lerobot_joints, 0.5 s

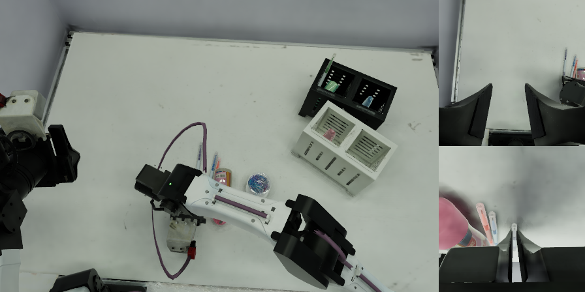R joints 66 142 117 -64 12 -113, 265 119 14, 18 -5 -98, 3 100 -5, 7. L joints 19 49 59 -49 14 7, 246 355 251, 78 2 -62, 8 -99 6, 51. Camera 20 51 845, 41 2 -91, 6 -100 1
{"right_j1.pos": 65.5, "right_j2.pos": 141.6, "right_j3.pos": 117.1, "right_j4.pos": -64.0, "right_j5.pos": 12.1, "right_j6.pos": -113.0, "right_grip.pos": 7, "left_j1.pos": 19.3, "left_j2.pos": 49.5, "left_j3.pos": 58.9, "left_j4.pos": -49.1, "left_j5.pos": 13.7, "left_j6.pos": 6.7, "left_grip.pos": 57}

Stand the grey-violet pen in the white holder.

{"right_j1.pos": 61.2, "right_j2.pos": 108.0, "right_j3.pos": 93.1, "right_j4.pos": -52.5, "right_j5.pos": 15.9, "right_j6.pos": -74.3, "right_grip.pos": 0, "left_j1.pos": -12.5, "left_j2.pos": 74.6, "left_j3.pos": 60.0, "left_j4.pos": -41.4, "left_j5.pos": -0.4, "left_j6.pos": -15.1, "left_grip.pos": 56}
